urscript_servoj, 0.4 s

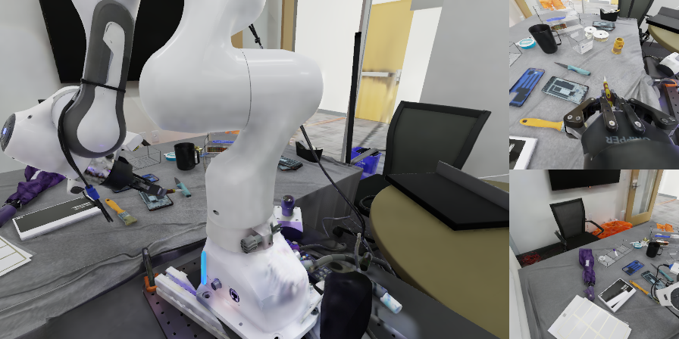R joints -19 20 46 -149 -72 111 -15, 358 21 97, 17 -75 -64, -98 -22 0, 18. Camera -315 224 433, 72 -58 -38, -63 -78 0
servoj([-0.3281, 0.3507, 0.8107, -2.6007, -1.2542, 1.9387, -0.2702])
rq_move(203)

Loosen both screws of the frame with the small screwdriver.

servoj([-0.0805, 0.7825, 0.6251, -2.2889, -1.2154, 1.5860, -0.0261])
rq_move(255)
